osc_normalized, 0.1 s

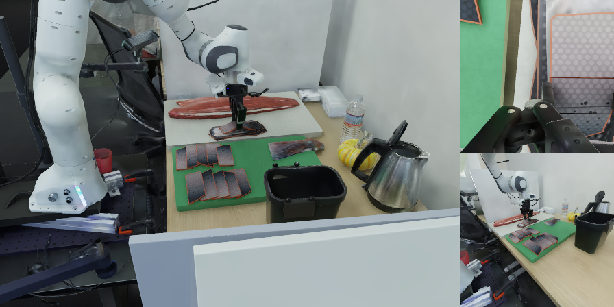R 521 200 60, 0 -1 -100, -9 100 -1, 52. Camera 285 -944 741, 15 81 -57, 98 -18 0

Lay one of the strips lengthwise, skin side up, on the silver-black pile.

[0.000, 0.000, -0.015, 0.000, 0.000, 0.000, 0.74]
